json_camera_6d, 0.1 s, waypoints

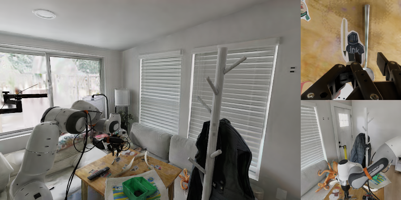R -283 445 1209, -2 99 15, -99 -4 12, 34. Camera 668, 3 -99 -15
{"arm": {"position": [-0.283, 0.445, 1.209], "rotation": [-0.123, 0.149, -0.981, -0.992, -0.043, 0.117], "gripper": 0.034}}

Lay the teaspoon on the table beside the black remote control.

{"arm": {"position": [-0.282, 0.445, 1.210], "rotation": [-0.135, 0.143, -0.981, -0.991, -0.047, 0.129], "gripper": 0.034}}
